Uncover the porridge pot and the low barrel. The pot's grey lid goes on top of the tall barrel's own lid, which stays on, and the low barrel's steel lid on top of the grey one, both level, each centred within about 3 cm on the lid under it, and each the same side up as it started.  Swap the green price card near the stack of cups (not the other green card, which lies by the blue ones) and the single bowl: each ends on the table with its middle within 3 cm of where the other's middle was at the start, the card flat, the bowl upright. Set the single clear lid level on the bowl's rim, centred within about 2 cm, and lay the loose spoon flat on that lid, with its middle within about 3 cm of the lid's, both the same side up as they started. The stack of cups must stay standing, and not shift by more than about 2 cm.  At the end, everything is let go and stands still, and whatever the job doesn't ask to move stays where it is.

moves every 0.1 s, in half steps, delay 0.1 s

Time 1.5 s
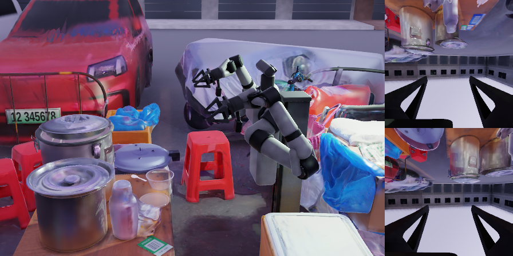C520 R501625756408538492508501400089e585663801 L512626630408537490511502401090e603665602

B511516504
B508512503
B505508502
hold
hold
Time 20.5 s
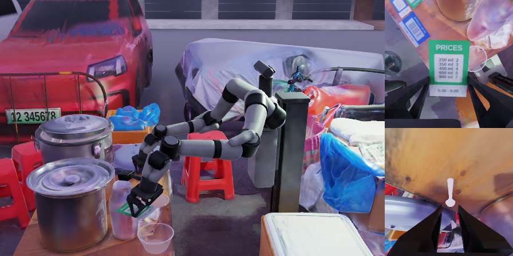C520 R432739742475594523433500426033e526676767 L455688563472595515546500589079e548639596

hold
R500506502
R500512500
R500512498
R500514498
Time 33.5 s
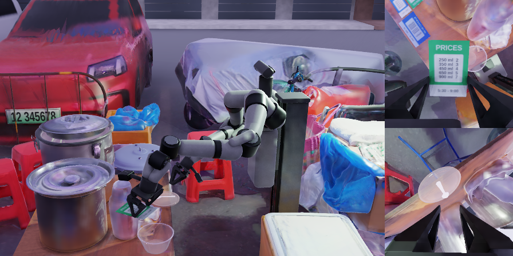C520 R476730692436565460484437424036e563688782 L455688563472595515546500589079e548639596

R527478509448522523500
R523472510447524525500
R523472510446524523500
R521470512446524523500
R519468512443526525500
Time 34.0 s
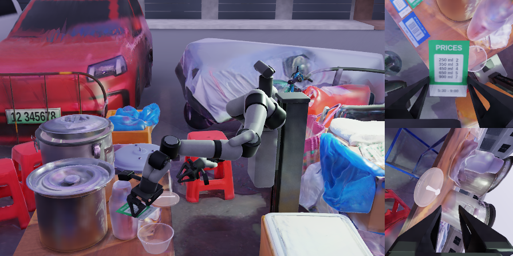C520 R483725694419533451488409460035e581692780 L455688563472595515546500589079e548639596

R517476512452524521500
R513478511458520518500e532520463
R505478511468516515495e514512475
R503480508477512512495
R497484506487508509500
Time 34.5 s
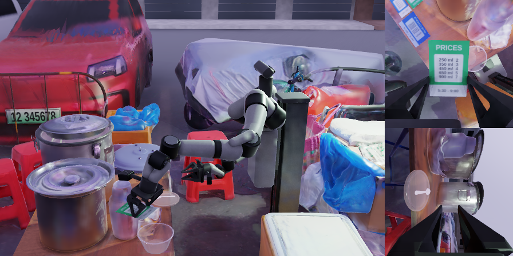C520 R487720696409503459498400497030e591697772 L455688563472595515546500589079e548639596

R498490504496504504500
R493490505
R496490504
R496492504
R494492503
R496492502
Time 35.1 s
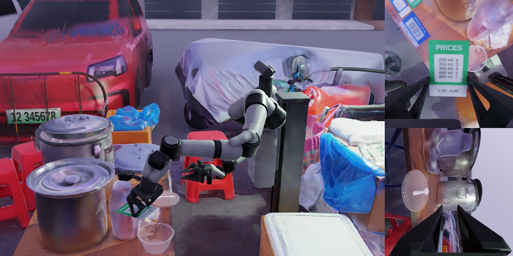C520 R487720696408502460499400499030e592698770 L455688563472595515546500589079e548639596

R498494502
R498496502
R498496502
R498496502
hold
R498512500e500514498 L500514500e498514502
R500526500e500530498 L500528500e498528502
R500540500e500540500 L500540500e498538502
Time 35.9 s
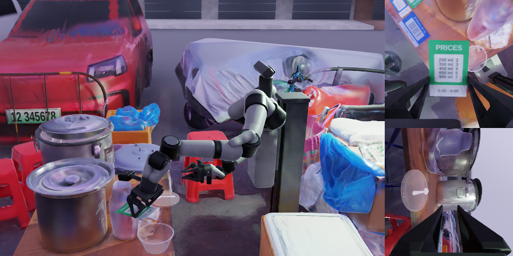C520 R487721697408501460499400499030e592699770 L455689563472595515546500589079e548640596

R500544500e500542500 L500544500e498542502
R502546500e500542500 L500546498e498544502
R502546500e500542500 L500544498e498544502
R500546500e500544500 L500546500e498544502
R500546500e500544498 L500544500e498544500
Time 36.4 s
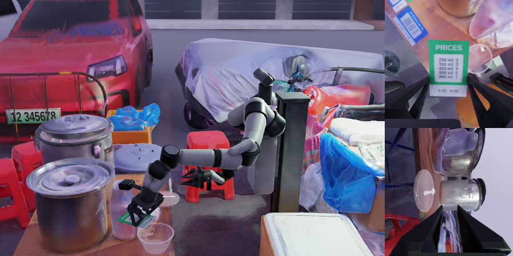C520 R487730697408501460499400500030e592708770 L456699563472595515546500589079e547649596

R500546500e500544500 L500544500e498544502
R500534500e500530500 L500532500e498532502
R500522500e500518500 L500520500e498520502
R500512500e500510500 L500510500e498510502
R500508500e500510500 L498506500e498508502
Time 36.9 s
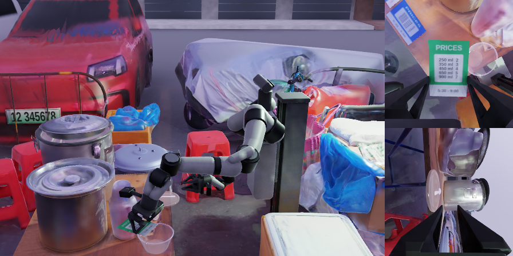C520 R487735697408501460499400500030e592714770 L456704563472595515546500589079e547655596

R500510500e500510500 L498508500e498508502
R500512498e500512500 L500508502e498510502
R500510500e500514502 L500508500e498510502
R500512500e500512502 L498510502e498510502
R500510500e500510500 L500512504e498508502
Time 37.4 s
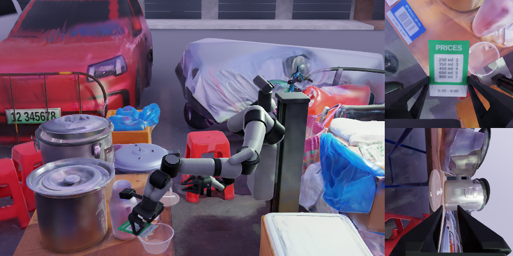C520 R487737697408501461500400500030e592715770 L456705562472595514546500589079e548656596

R500510498e500510500 L500510502e498508502
R500510500e500510502 L498508502e498508502
R500510500e500512502 L498508502e498508502
R500510500e500514502 L500508500e498508502
R500514498e500514500 L498510502e498512502
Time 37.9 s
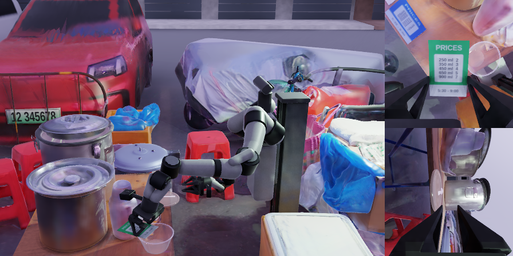C520 R487738697408500461500400500030e592716770 L456707563472595514546500589079e548657596

R500512498e500510500 L498506502e498510502
R502512498e500510500 L498506502e498508502
R500510498e500510502 L500508502e498508502
R500508500e500510502 L500510502e498506502
R500506500e500510502 L500504502e498504502
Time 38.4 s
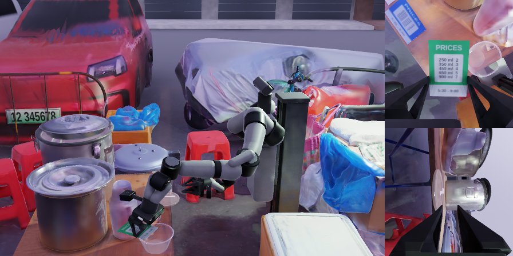C520 R487739697408501461499400500030e592717770 L456707562472595514545500589079e548658596

Re500510502 L500502500e498504502
Re500510502 Le498504502
R500506498e500508502 L500506504e498506502
R502504498 L498500502
hold
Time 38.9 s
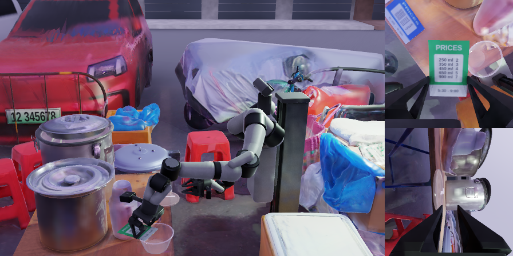C520 R487739697408500461500400500030e592718770 L456709563472595514546500589079e548659596

hold
hold
hold
hold
hold
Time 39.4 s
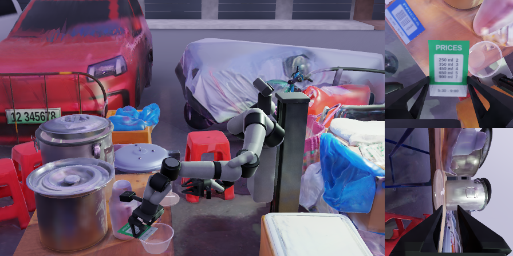C520 R487739697408500461500400500030e592718770 L456708563472595514546500589079e548659596

R498522500
R498542500
R494546499
R486528497496502504500
R476508494495502506500e497520470
R473500491e497518470
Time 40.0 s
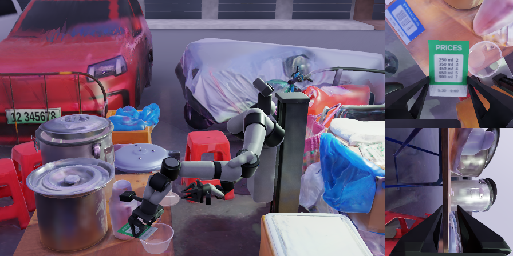C520 R486748696408502461498400499030e591720767 L456708563472595514546500589079e548659596

R471496491
R471500487
R481500492
R492498495e503506488
R498500496500498500470e507504491
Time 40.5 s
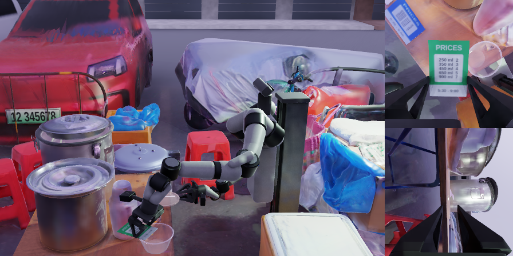C520 R481747694408499461500400501030e589723762 L456708563472595514546500589079e548659596

R498502500500500500470
R500504500500500500485
R500502500500500500494
R500500500500500500494
R500502500500500500494
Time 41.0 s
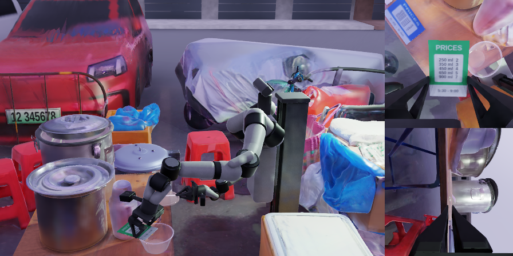C520 R480747694408500461500400501006e589723762 L456708563472595514546500589079e548659596

R500480500
R500456500
R500440500
R502450502
R506462499
R504470498
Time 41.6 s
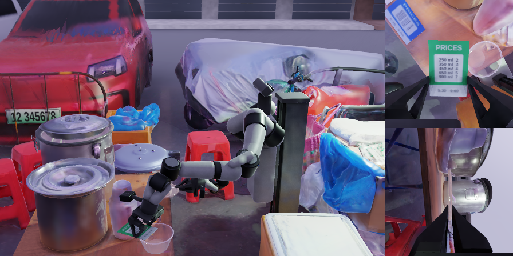C520 R480735694408499461501400501006e590722764 L456708563472595514546500589079e548659596

R504488500
hold
R504504500
R502504502
R502504500
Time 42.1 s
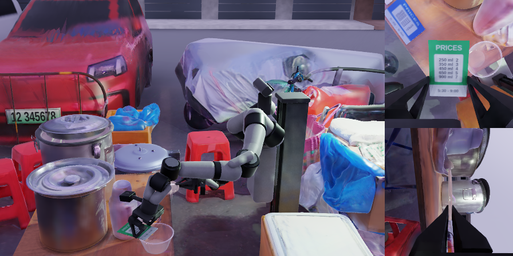C520 R480732694408499460501400501006e591721765 L456708563472595514546500589079e548659596

hold
R495482489500494500494
R486462481500490500495
R479438464500482502494
R474428453500478502494
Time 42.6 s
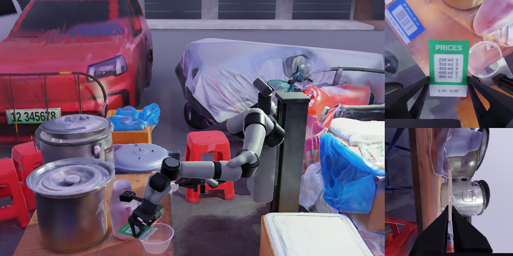C520 R479729692410501457499400500006e589721766 L456708563472595514546500589079e548659596

R482442436500474502494
R491460423500472502494
R501478408500468502494
R501490402500468502494
R504494396498468502494
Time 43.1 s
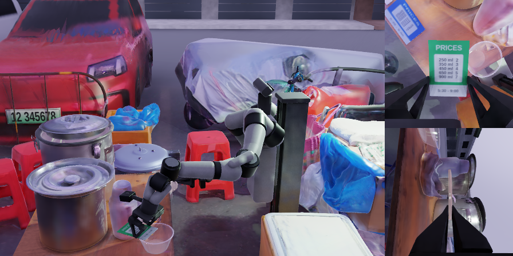C520 R478719673423501436500400499006e576722765 L456708563472595514546500589079e548659596

R504494392498468502494
R502494392498468502494
R498492393498468502494
R494494395498468502494
R492494393498468502494
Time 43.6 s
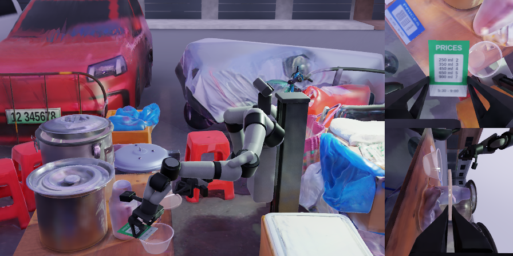C520 R480721647444501417500400499006e561723754 L456708563472595514546500589079e548659596

R480494396498470502494
R470492397496472502494
R464488412494476503494
R465486424494478503494
R469486447494484503494
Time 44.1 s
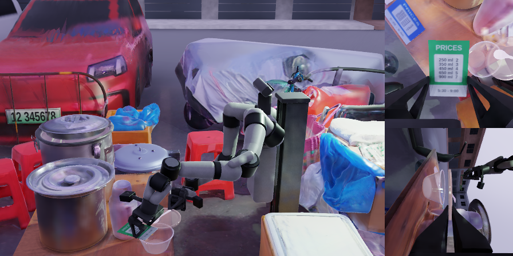C520 R475725623466504406499400497006e544720738 L456708563472595514546500589079e548659596

R478484458494488503494e465480450
R490484477496494504494e485492468
R495486489
R498490498
R498494500
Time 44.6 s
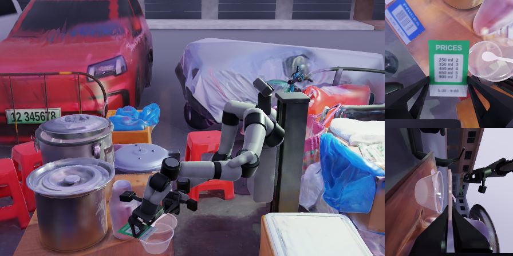C520 R472724616472502404500400498006e537716729 L456708563472595514546500589079e548659596

R498494500
R500494500
R500494500
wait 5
R494512495498498500494
R491524493
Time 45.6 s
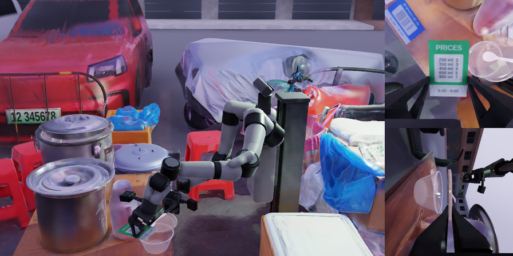C520 R471724616472501404500400499006e537716729 L456708563472595514546500589079e548659596

R491528491
R495522489
R497518492
R496516496
R498510498e507506487
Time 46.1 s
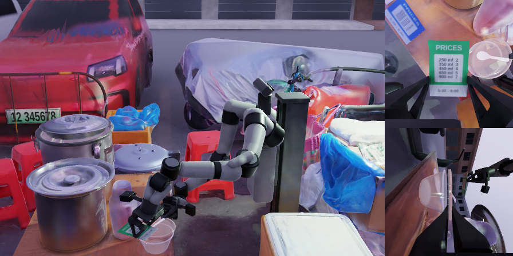C520 R470729614473500404501400500006e535714726 L456708563472595514546500589079e548659596

R498504498e507506489
R500502498498500498524
R506502497498498498524
R504500496500500498519
R504500496
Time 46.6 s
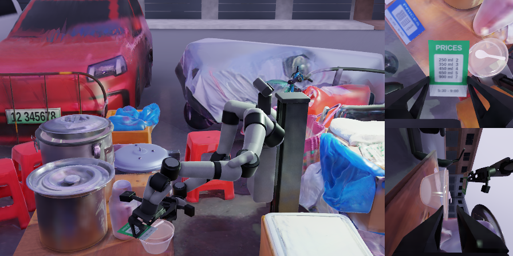C520 R469730615473500404501400500028e535714724 L456708563472595514546500589079e548659596

R502506498
R502508498
R500506498
R505504513
R509502529
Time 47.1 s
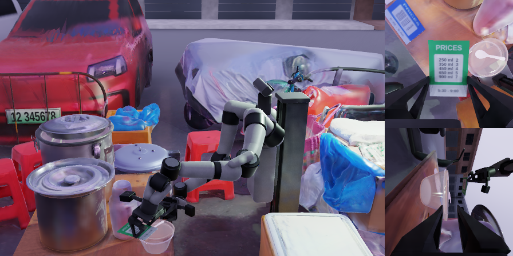C520 R469730615473500404501400500029e535715725 L456708563472595514546500589079e548659596

R509504533
R507516531
R504516517500500498471
R501516506500498500471e511510493
R500510502500498500485e509508489
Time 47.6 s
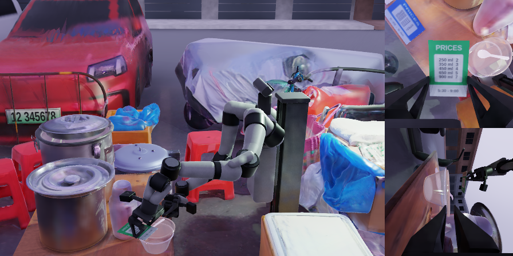C520 R471730620473500404501400500010e538717729 L456708563472595514546500589079e548659596

R500508502500500500495
R501506494500500500495
R497506486500500500495
R494506479
R492504481
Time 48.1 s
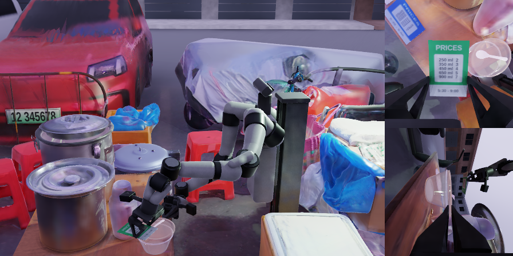C520 R471731618474500404500400500005e538717726 L456708563472595514546500589079e548659596

R490504481
R490502481
R491500489e500498482
R494500499e505504490
R502488518
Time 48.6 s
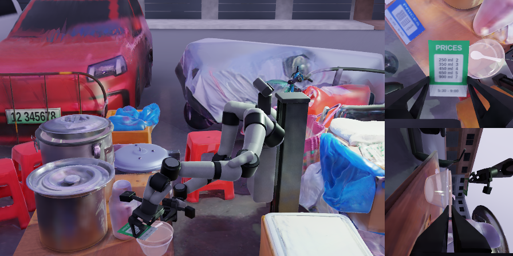C520 R469731613473500404501400500005e537716722 L456708563472595514546500589079e548659596

R513480531
R514476544
R516486546
R516490538
R511492527
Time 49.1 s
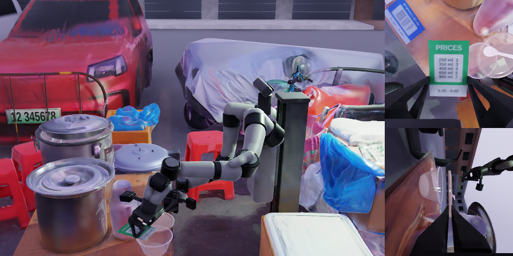C520 R471724621473499404501400501005e541719728 L456708563472595514546500589079e548659596

R507500515
R503506506
R502506504
R502504502
R502504502
R502504502
R502504502
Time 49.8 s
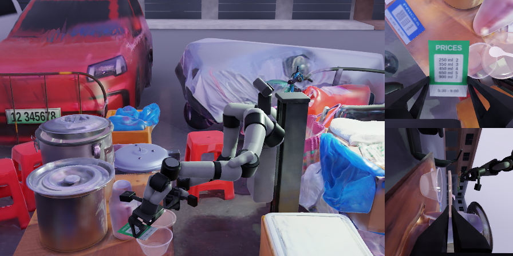C520 R472723623473499404501400500005e543720731 L456708563472595514546500589079e548659596

hold
hold
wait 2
R495508485
R495514469
R494516459
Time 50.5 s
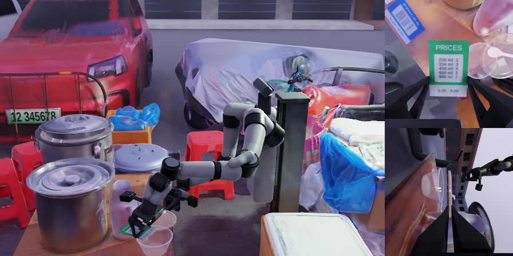C520 R472726622474501404500400499005e543720730 L456708563472595514546500589079e548659596

R492500459
R493492471
R494494477
R494500477
R496500478
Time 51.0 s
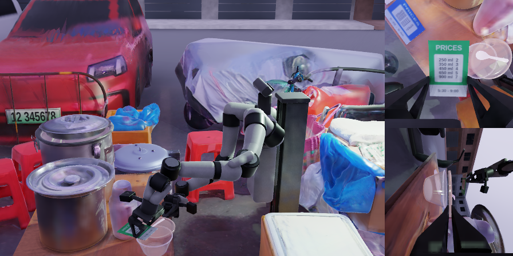C520 R471729616474501404499400499005e540718724 L456708563472595514546500589079e548659596

R496494480e498496476
R496492483e502498480
R495492485
R502502484498502500496
R500504484
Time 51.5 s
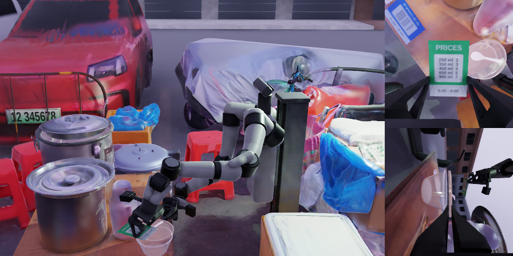C520 R470729612473501404500400499005e539717720 L456708563472595514546500589079e548659596

R497498488
R497494492
R496492496
R498494498
R498494498
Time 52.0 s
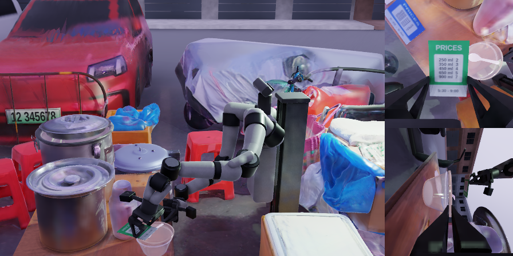C520 R470730610473501404499400499005e539716719 L456708563472595514546500589079e548659596

R498494498
R498496498
hold
hold
hold
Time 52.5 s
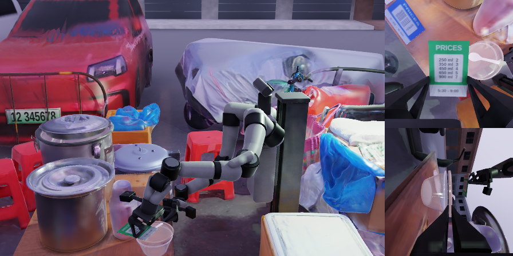C520 R470730610472500404500400500005e539716718 L456708563472595514546500589079e548659596

hold
R499502494
R497502488502498502496
R497504490
R496504496
R498510500
R498514502
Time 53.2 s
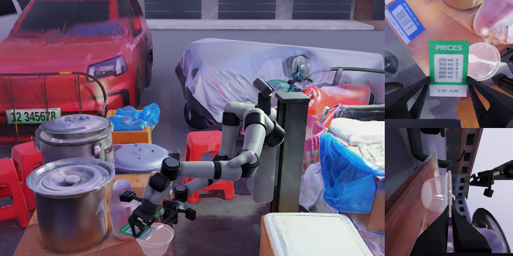C520 R470731608474500404501400499005e537715717 L456708563472595514546500589079e548659596

R496508502
R496506502
R497506510
R498506516
R498506516
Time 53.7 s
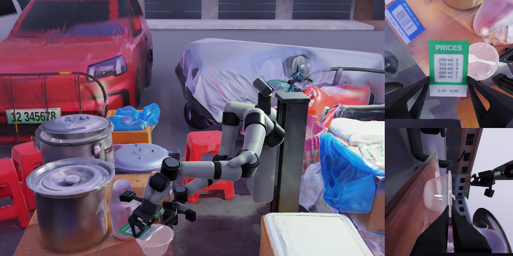C520 R470732608473500404501400500005e537714716 L456708563472595514546500589079e548659596

R498508518e516514506
R500508518e518516506
R503510514
R507510507
R506512505
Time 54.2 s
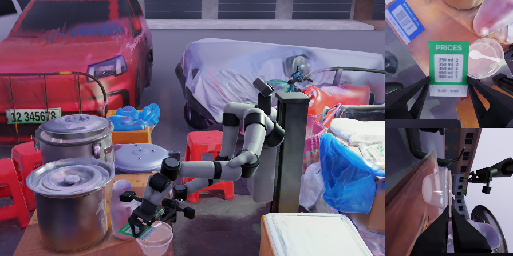C520 R469731612472499404502400501005e539716718 L456708563472595514546500589079e548659596

R506512503
R506510501
R506510501
R504508500
R502506500
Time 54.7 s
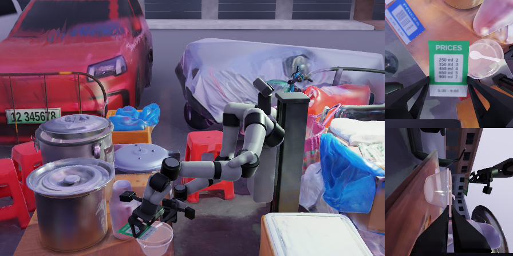C520 R469731612473500404502400500005e539717718 L456708563472595514546500589079e548659596

R502506500
R502506500
R502504500
R502504500
R500506500
R500502500
hold
R498488496
R499476492498502498496
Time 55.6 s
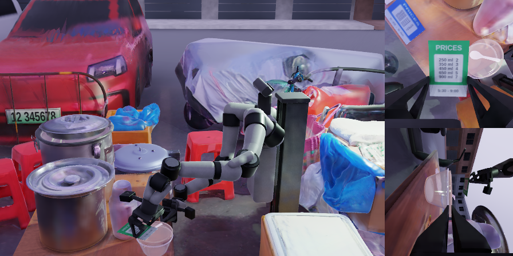C520 R469731612473500404501400499005e539717718 L456708563472595514546500589079e548659596

R500476484500500498496
R498480480500500500496
R496480480502502500496
R497484486
R493486487500502500496
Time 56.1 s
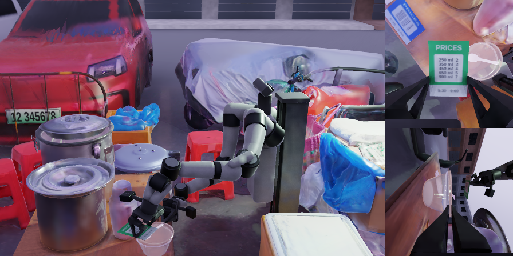C520 R471730609474504404500400496005e540717717 L456708563472595514546500589079e548659596

R491488487502502498496
R491486485504502498496
R493492489508502499496
R492500495512502497496
R494502497508502499496
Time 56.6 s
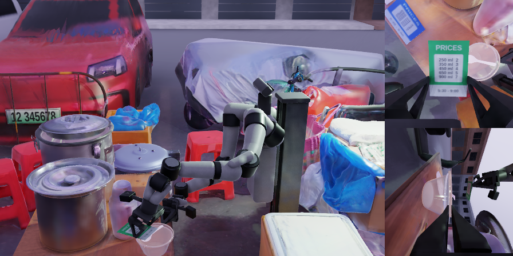C520 R470730607474510404498401490005e540716716 L456708563472595514546500589079e548659596

R494496499
R494494499
R494496499
R494494499
R494494499
R496494500
R496498500
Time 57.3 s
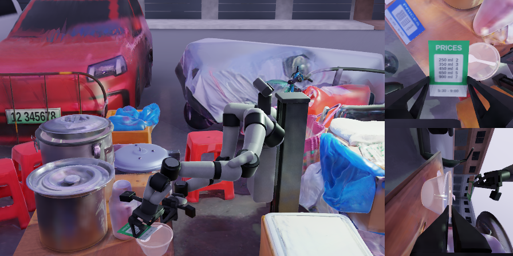C520 R470729607473512405498401488005e540716716 L456708563472595514546500589079e548659596

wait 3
R501502510
R502502518
R504500524
R506506525
R506508523
R504506522
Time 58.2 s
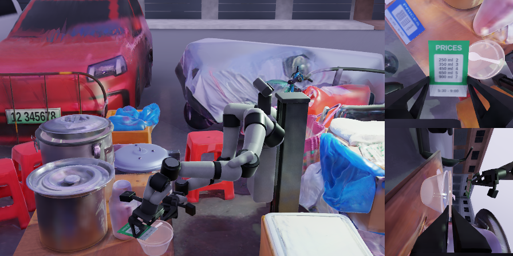C520 R470728611472511405498401489005e541718719 L456708563472595514546500589079e548659596

R502504516
R503510508498498500496
R504516504492498501496
R504510504492498501496
R502510502492498503496
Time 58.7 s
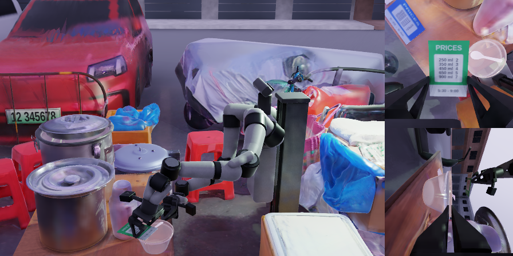C520 R470730613472508404498400492005e542719720 L456708563472595514546500589079e548659596

R502512502490498503496
R502512502492500503496
hold
hold
hold
